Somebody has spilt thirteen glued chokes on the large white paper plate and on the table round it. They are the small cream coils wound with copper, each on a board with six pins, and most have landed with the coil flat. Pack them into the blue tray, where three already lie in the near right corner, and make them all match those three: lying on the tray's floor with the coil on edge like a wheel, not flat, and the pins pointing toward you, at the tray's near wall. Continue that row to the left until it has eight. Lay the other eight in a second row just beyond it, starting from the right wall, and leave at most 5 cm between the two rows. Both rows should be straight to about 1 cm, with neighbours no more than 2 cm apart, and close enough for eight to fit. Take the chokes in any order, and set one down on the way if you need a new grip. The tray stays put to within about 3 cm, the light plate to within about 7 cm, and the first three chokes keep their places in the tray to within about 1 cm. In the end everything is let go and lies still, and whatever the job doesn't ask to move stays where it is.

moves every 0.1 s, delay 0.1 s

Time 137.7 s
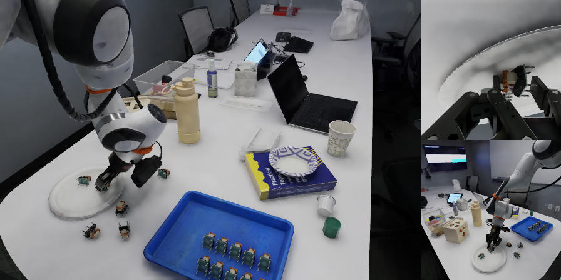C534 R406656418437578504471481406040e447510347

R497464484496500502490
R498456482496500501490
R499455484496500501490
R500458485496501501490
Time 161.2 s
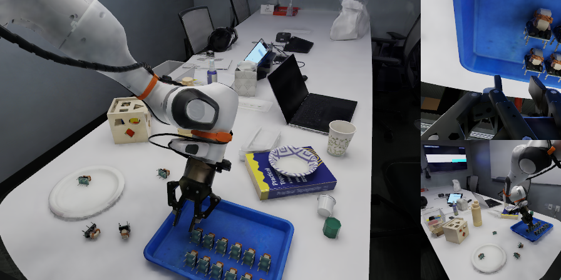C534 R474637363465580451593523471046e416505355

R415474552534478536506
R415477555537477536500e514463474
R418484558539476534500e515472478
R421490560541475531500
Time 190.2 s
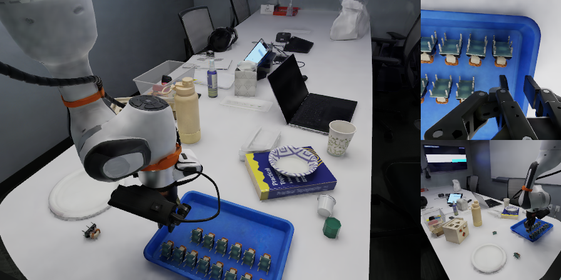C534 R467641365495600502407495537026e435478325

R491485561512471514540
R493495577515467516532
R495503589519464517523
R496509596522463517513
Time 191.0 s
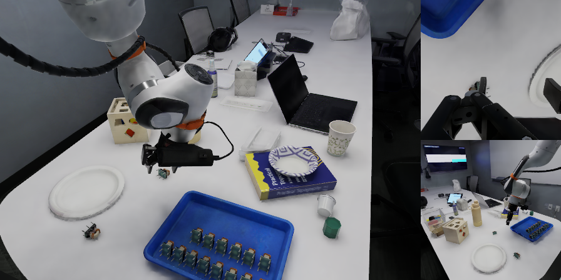C534 R459633409460590519413469461068e450487326

R501532578526474510500
R503530565523478508500
R505523541517485504500
R506516521512489500500
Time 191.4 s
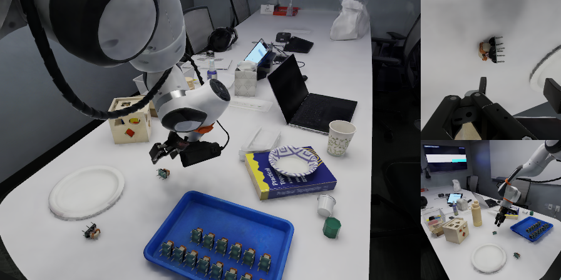C534 R456640430445579526431475432068e462505332

R507509509507494499500
R507503504504497499500
R507501503
R507501502
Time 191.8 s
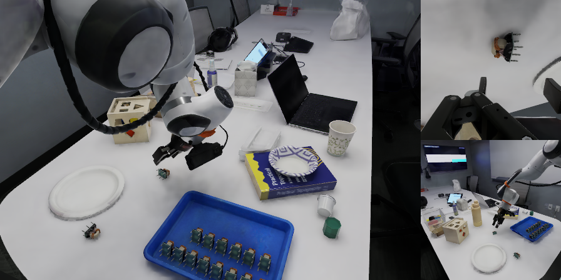C534 R456643433443578527436480426068e464511334

R507502500
R506503500
R505503500
R502503501
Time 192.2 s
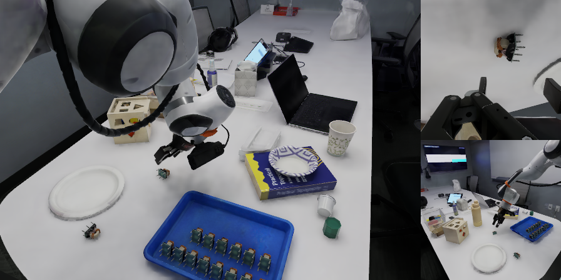C534 R457642433443577528437481425068e466511333

R500502502
R499501502
R499500502
hold
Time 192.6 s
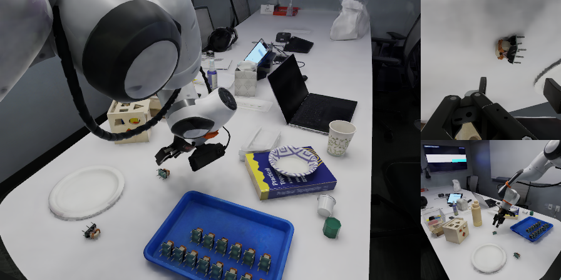C534 R457643433442577528437481425068e467513332

hold
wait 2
R502509503500501498500
R503517506500500497500
R500524506
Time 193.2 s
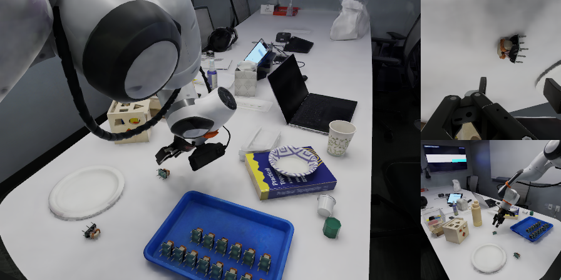C534 R458643434443577529436482425068e467513332

R497530506
R496532504
R496532503
R494526497500500500500
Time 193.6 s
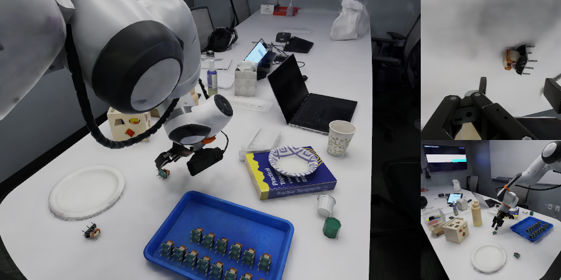C534 R456650435444578529436482425068e467518334

R492519493499499501500
R495512493
R498507495
R500503497
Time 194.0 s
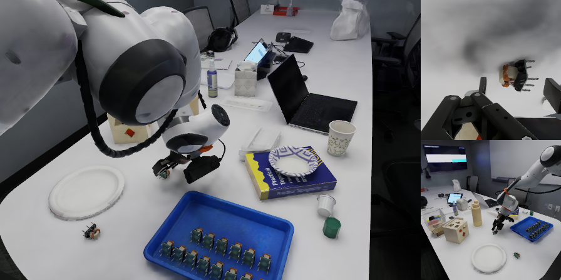C534 R453656434443577528436480426068e467522336

R501502498
R501502498
R501502498
R501502498501498499460
R501502498501499499460
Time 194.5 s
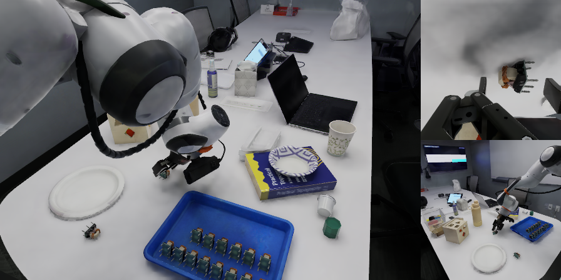C534 R453656434443577528436480426067e467522336

R501502499500499500460
R500501499500500500460
R500500500500500500460
R499500500500500500460
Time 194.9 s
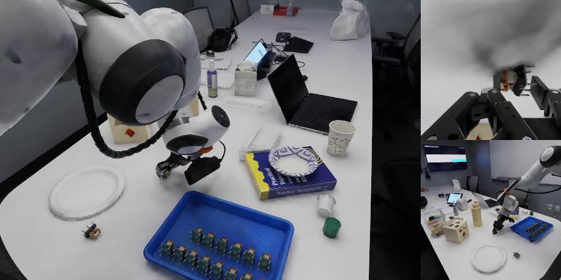C534 R454657433443578528437481425040e467522336

R496488494499500502460
R493477488497500503460
R492466486497500503490
R491457485497500503490
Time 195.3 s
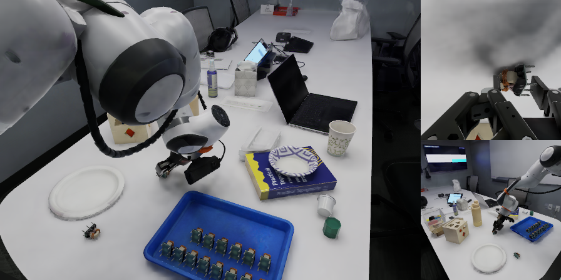C534 R453656433443577528437481425040e467521336

R492456486497501503490
R493458487497501503490
R497471494499501502490
R501483501500502501490
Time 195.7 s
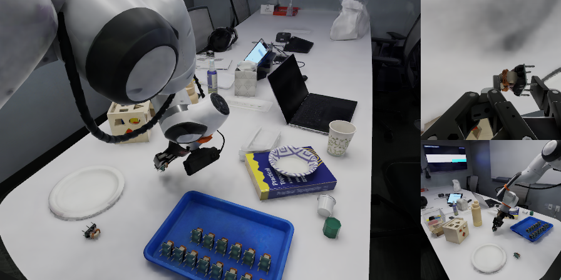C534 R454646433444578527438482424040e465514334

R500490500
R498493499
R498494499
R498494499
R498494499
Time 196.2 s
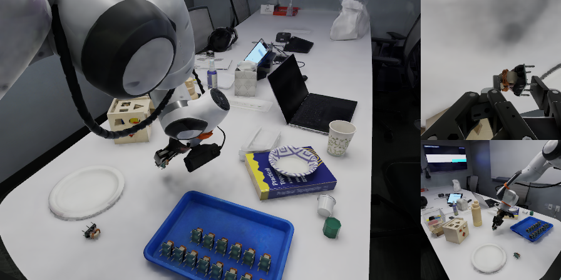C534 R454645434444578528438482424040e465513334

R498495498
R498497497
R498499496
R498499497
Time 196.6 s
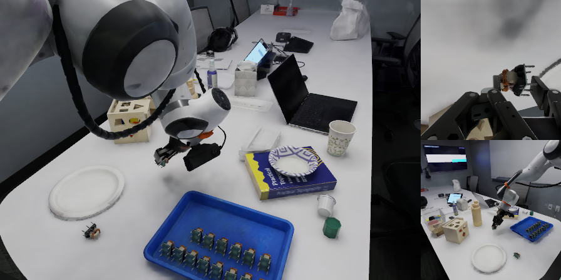C534 R454644434443577529436481425040e466513333

R498499498
hold
hold
hold
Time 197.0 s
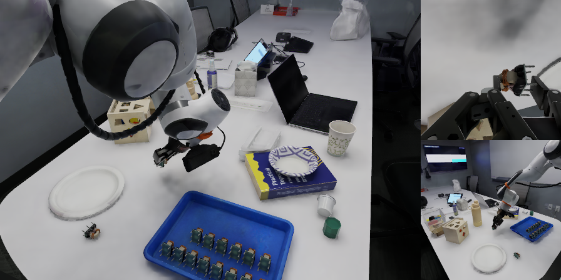C534 R453644434443577529437480425040e466512333

hold
hold
hold
hold
hold
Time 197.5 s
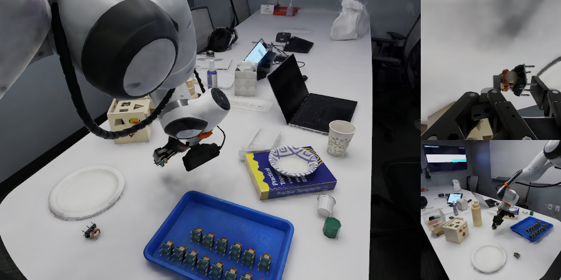C534 R453643434443577528437481425040e466511333

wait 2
R503499493498499496490
R506497487497499492490
R509490475494497486490
R511483467493496481490
R515476457490495474490
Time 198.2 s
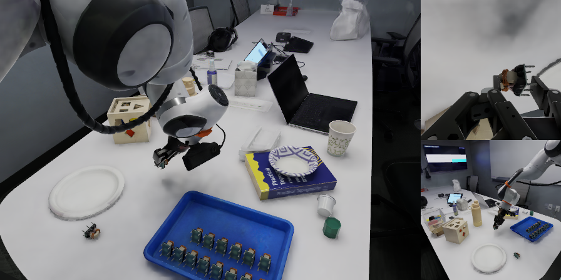C534 R455642428448582524437482424040e462505332

R517471449488494468490
R520470445487492464490
R521470445487491462490
R520474449487491463490
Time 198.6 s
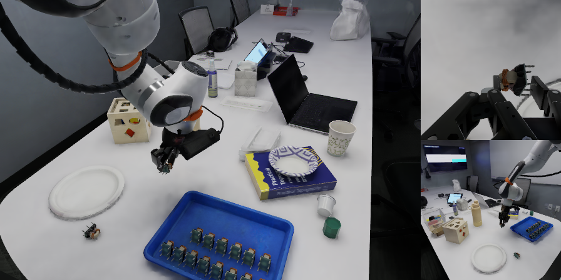C534 R461637415472595510439490421040e450492331

R519480454488491464490
R518487456486491466490
R517494458484490467490
R519505461482490467490
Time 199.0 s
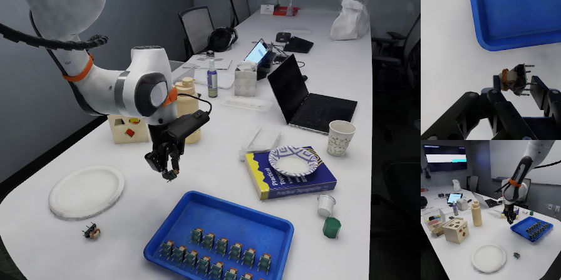C534 R469630398514599490446499416040e430481332

R521514462481489466490
R522520463479489466490
R522525465478489466490
R521528471480491469490
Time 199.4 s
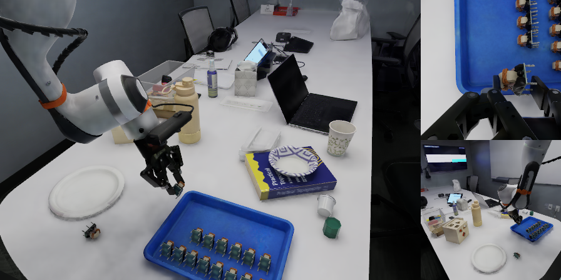C534 R475633383547584473454497411040e417483338

R520529478482491471490
R513523481486493479490
R506518482489495485490
R504511492493497491490
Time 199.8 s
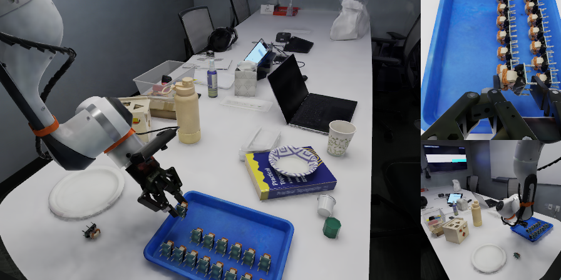C534 R477639372564568464457493410040e409490345

R505505501496497495490e495513509
R505502507498498497490
R505502509499498497490
R504503510499498498490
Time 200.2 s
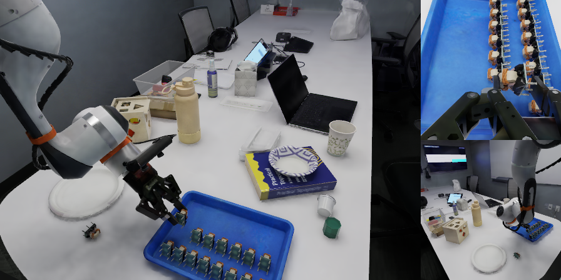C534 R477640369567564462457491410040e406493348

R504503510499498498490
R503512510500498500490
R502521509501498501490
R502531506
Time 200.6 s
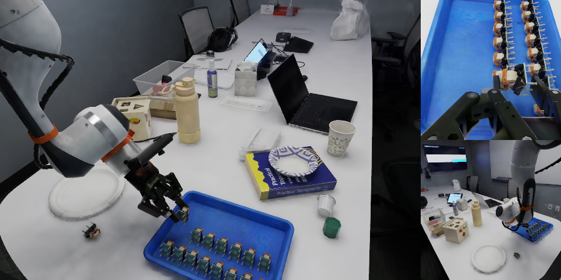C534 R478640371569562462458491410040e406495349

R501538504
R501541502
R502541501
R501535501502499503490
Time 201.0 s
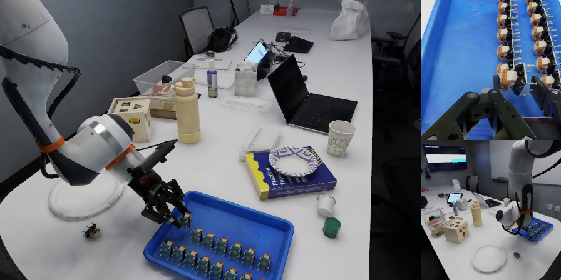C534 R479647371569562463459491409040e406500352

R500530501502499503490
R499519499501500502490
R498510497500500500490
R497506498
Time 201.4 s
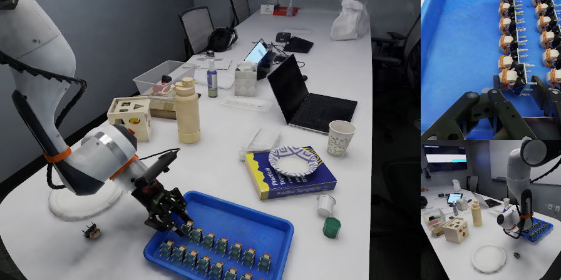C534 R480653370569562463459491409040e406505355

R497505499
R497504500
R497504500
R497504500
R497504500
R497504500
R498504500
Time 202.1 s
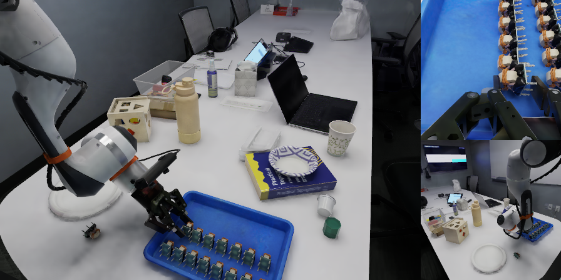C534 R480654370569562463459491409040e406505356

R499503500
R500502500
hold
hold
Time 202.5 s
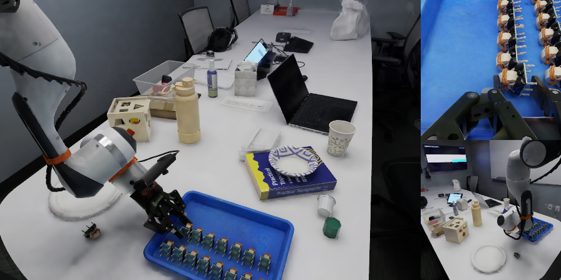C534 R479654369569562463459491409040e406506356

hold
R500501501500500501514
R500501500500501501513
R500501500500501501513
R500501500500500501508
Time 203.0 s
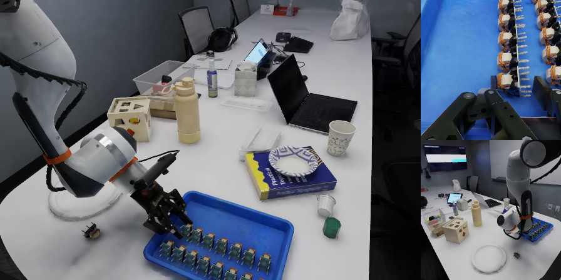C534 R479654370569562463459491409050e406506356

hold
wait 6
R497489497498501500500
R494479496497502500500
R490465498498503501500
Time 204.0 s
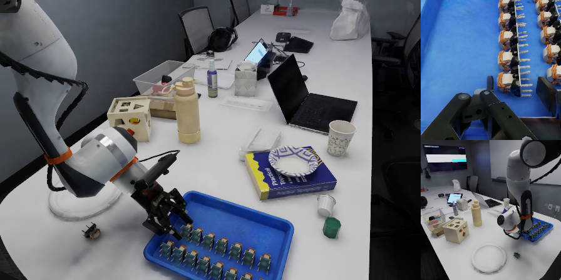C534 R479654370569562463459491409054e407504355

R485453500499504502500
R475446499502510505500
R466443496505515508500
R453448493509525512515
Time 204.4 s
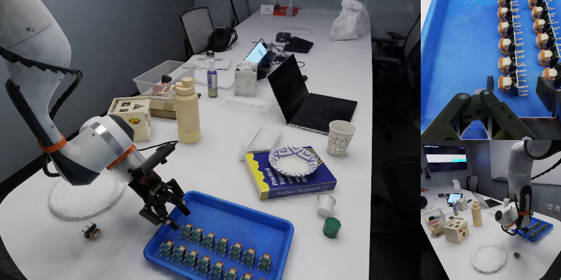C534 R476646373566564461455492411054e407499351

R445455490511533514515
R435464491511545515513
R429471493509554515500
R424486499503560514500
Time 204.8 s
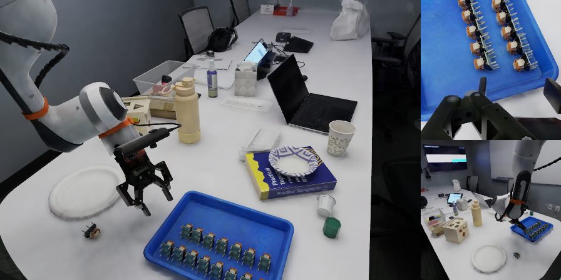C534 R461636373541577451427495431069e411487343

R423498506496564512500
R423511510488563510500
R424521512481561509500
R431528510477552507500
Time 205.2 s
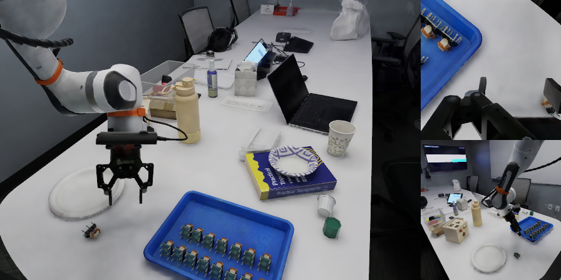C534 R439633374493579439402482488069e416488343

R438530509476544506500
R450525502479532504500
R459517496483524502500
R473507496488515500500e507516508
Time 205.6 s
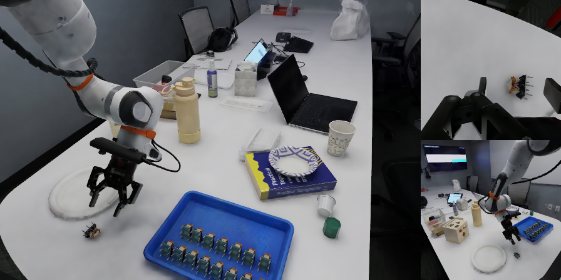C534 R422642375461565435408478533069e421500351

R482498498492509500500e505506503
R488493501495506500500
R491491502496505500500
R492492501496504500500
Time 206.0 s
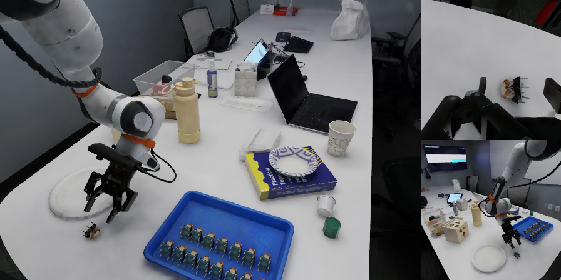C534 R419645374456562435411480541069e423504353

R491492500496503500500
R492493500497503500500
R495496500
R498497500
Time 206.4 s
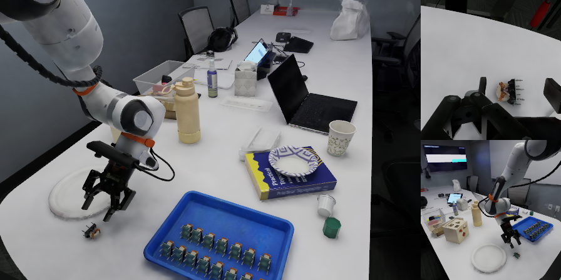C534 R417643374454560435412481544069e423504353

R500499499
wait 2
R499508500501500500500
R497516501502500500500
R496524501
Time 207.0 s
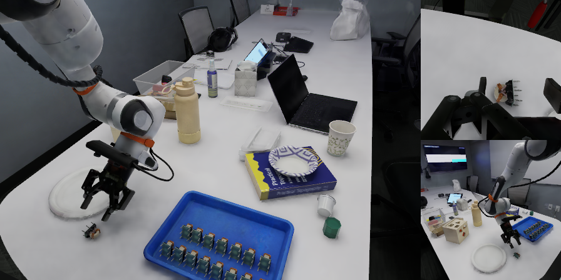C534 R416643374453560435413481545069e423504353

R494533500
R494538499503499500500
R493540499503498500500
R494533496501498500500
